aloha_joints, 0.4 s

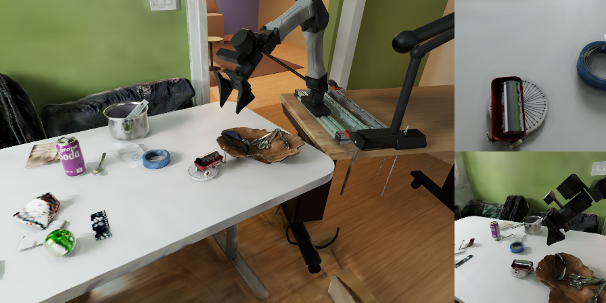R joints 31 108 84 -18 -3 -3, 428 265 186, 61 43 -67, 58 -81 1, 74. Camera 566 1168 566, -12 -85 -52, -99 14 0
[0.541, 1.889, 1.471, -0.313, -0.053, -0.059, 1.00]

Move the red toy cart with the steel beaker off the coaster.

[0.562, 1.986, 1.528, -0.285, -0.100, -0.094, 1.00]
